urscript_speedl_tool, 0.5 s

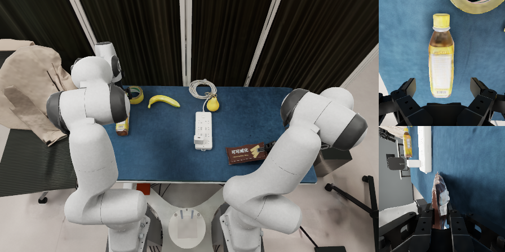R 365 1048 465, -91 41 -2, 41 91 0, 16. L -362 1000 704, 3 94 -35, 100 0 9, 85. Camera 1118, 1 87 50, 100 -1 0

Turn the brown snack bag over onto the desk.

speedl(in_tool([0.001, 0.026, 0.000, -0.01, -0.01, 0.00]), a=5) # right
rq_move(122) # right
speedl(in_tool([0.004, -0.003, 0.040, 0.00, 0.01, 0.00]), a=5) # left
rq_move(0) # left
